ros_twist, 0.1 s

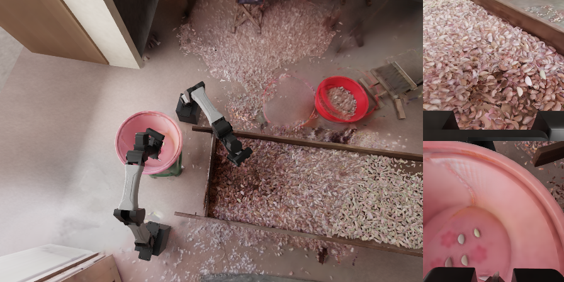R -40 34 379, 18 50 -85, 96 -26 5, 7. L 405 63 410, 65 -47 -60, -61 -79 -3, 32. Camera 299 -158 1476, -6 28 -96, 98 22 0

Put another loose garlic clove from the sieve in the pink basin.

right_twist: {linear: {x: -0.031, y: 0.027, z: -0.158}, angular: {x: -0.19, y: 0.05, z: 0.18}}
right_gripper: {position: 0.002}
left_twist: {linear: {x: -0.007, y: -0.151, z: -0.093}, angular: {x: 0.00, y: 0.00, z: 0.00}}
left_gripper: {position: 0.032}
